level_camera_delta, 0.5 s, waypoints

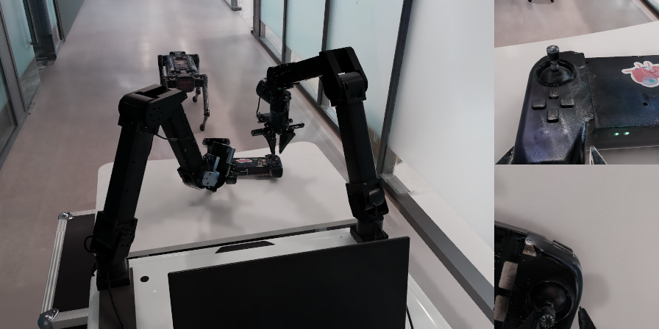R 93 661 1253, -3 100 7, 93 0 38, 22. L -84 689 1177, -2 42 91, 100 1 2, 40. Camera 722, 0 49 87, 100 0 0

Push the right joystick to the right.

R509500504501499500500 L500500500500500500488
